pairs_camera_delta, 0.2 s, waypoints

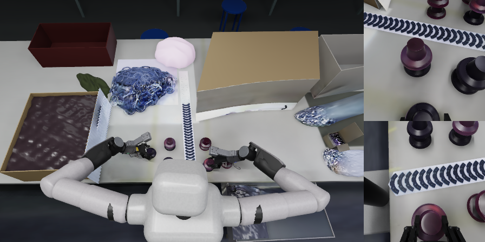R 169 241 1210, -61 32 73, 15 -86 50, 38. L -200 189 1278, 56 23 80, 33 82 -47, 70. Camera 1252, 2 -49 -87

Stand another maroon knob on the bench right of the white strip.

R: position x=+10 y=-22 z=-13 rotation rx=+0.4 ry=+1.2 rz=+2.1 grip=-16 | L: position x=+10 y=-6 z=-25 rotation rx=+0.5 ry=+0.7 rz=+1.3 grip=+1
